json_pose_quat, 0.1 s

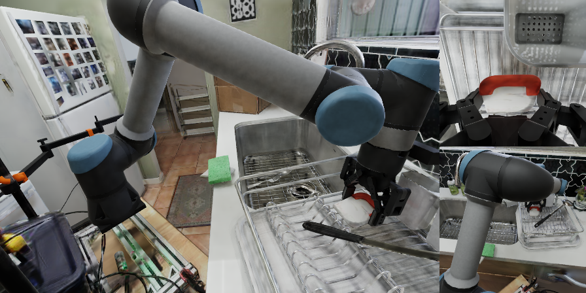R 353 -571 65, -16 11 -98, -58 -82 1, 73. Camera -88 -652 435, 58 69 -44, 71 -69 -14
{"arm": {"position": [0.353, -0.571, 0.065], "rotation": [0.027, -0.948, 0.302, 0.094], "gripper": 0.073}}

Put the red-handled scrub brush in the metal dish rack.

{"arm": {"position": [0.353, -0.571, 0.049], "rotation": [0.028, -0.948, 0.303, 0.095], "gripper": 0.033}}
